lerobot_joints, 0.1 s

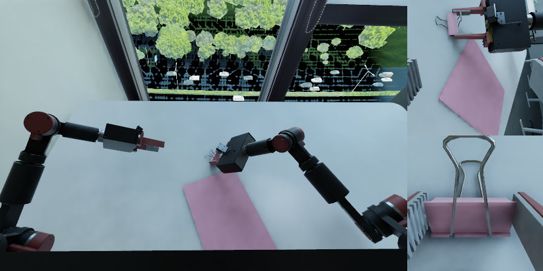R joints 136 -80 -130 -70 54 66 -30, 511 -52 23, 31 57 -76, 88 -47 0, 50. L joints -106 -81 103 -104 -72 85 -11, 473 150 155, 7 -90 -43, -34 -43 84, 70. Torso joints 521. Base. Head 0 52. Camera 109 3 684, 61 -1 -79, -1 -100 1
{"right_j1.pos": 135.7, "right_j2.pos": -80.3, "right_j3.pos": -130.1, "right_j4.pos": -70.0, "right_j5.pos": 53.8, "right_j6.pos": 66.3, "right_j7.pos": -30.3, "right_grip.pos": 72, "left_j1.pos": -105.8, "left_j2.pos": -80.7, "left_j3.pos": 102.6, "left_j4.pos": -103.5, "left_j5.pos": -71.6, "left_j6.pos": 84.9, "left_j7.pos": -10.9, "left_grip.pos": 100, "t1.pos": 520.8, "forward.pos": 0.0, "left.pos": 0.0, "turn_left.pos": 0.0, "pan.pos": 0.0, "tilt.pos": 51.9}

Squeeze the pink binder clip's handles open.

{"right_j1.pos": 135.7, "right_j2.pos": -80.4, "right_j3.pos": -130.3, "right_j4.pos": -69.9, "right_j5.pos": 53.5, "right_j6.pos": 66.5, "right_j7.pos": -30.3, "right_grip.pos": 90, "left_j1.pos": -105.8, "left_j2.pos": -80.7, "left_j3.pos": 102.6, "left_j4.pos": -103.5, "left_j5.pos": -71.6, "left_j6.pos": 84.9, "left_j7.pos": -10.9, "left_grip.pos": 100, "t1.pos": 520.8, "forward.pos": 0.0, "left.pos": -0.1, "turn_left.pos": 0.0, "pan.pos": 0.0, "tilt.pos": 51.8}
